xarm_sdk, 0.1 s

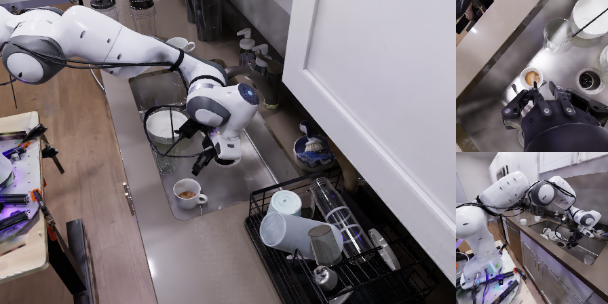R 604 -202 -46, -37 23 -90, 73 67 -13, 37. Camera 404 -938 805, 26 65 -72, 93 -38 0
arm.set_servo_cartesian([603.9, -201.8, -46.5, -171.9, -24.5, 128.9])
arm.set_gripper_position(353)

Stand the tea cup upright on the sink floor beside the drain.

arm.set_servo_cartesian([608.6, -202.0, -64.5, -173.7, -27.8, 127.3])
arm.set_gripper_position(351)
